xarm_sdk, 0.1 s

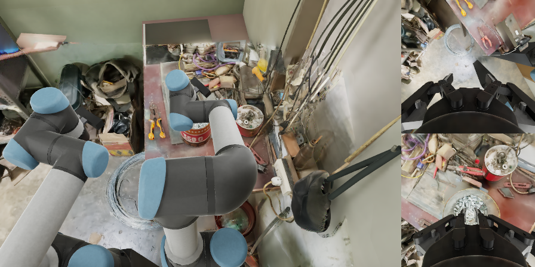R 552 -171 170, 19 -24 -95, -84 -55 -3, 21. L 322 211 303, -4 0 -100, -66 -75 3, 85. Camera -108 -106 1098, 51 -6 -86, -12 -99 0
right.set_servo_cartesian([551.6, -171.4, 170.3, -178.4, -17.9, -57.4])
right.set_gripper_position(207)
left.set_servo_cartesian([322.4, 210.8, 302.7, 178.5, 1.9, -41.4])
left.set_gripper_position(850)

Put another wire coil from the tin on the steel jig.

right.set_servo_cartesian([553.2, -173.4, 162.0, -178.5, -18.0, -57.6])
right.set_gripper_position(206)
